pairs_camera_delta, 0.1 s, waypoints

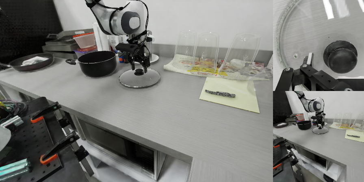R 15 -109 775, 7 84 53, -72 -32 61, 88. Camera 376, -7 -84 -54

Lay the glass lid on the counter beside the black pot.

position x=-1 y=-5 z=+1 rotation rx=+1.0 ry=-0.1 rz=-0.3
